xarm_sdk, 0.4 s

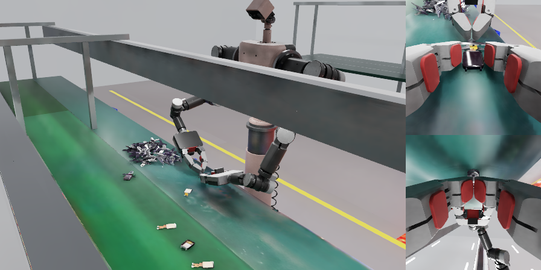R 317 -77 23, 0 85 -52, -100 1 2, 10. L 315 -13 22, -3 -93 -38, -100 3 -2, 37. Base. Camera 1089 1456 855, -43 -84 -34, -89 45 0
right.set_servo_cartesian([317.4, -77.2, 22.7, 178.3, 58.6, -92.2])
right.set_gripper_position(76)
left.set_servo_cartesian([314.7, -13.3, 22.4, -177.3, -67.9, -94.5])
left.set_gripper_position(299)
base.move(0.0, 0.0, 0.0)

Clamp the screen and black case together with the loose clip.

right.set_servo_cartesian([317.0, -77.6, 20.7, 178.4, 58.1, -91.9])
left.set_servo_cartesian([316.5, -16.9, 23.3, -176.7, -67.9, -96.2])
left.set_gripper_position(295)
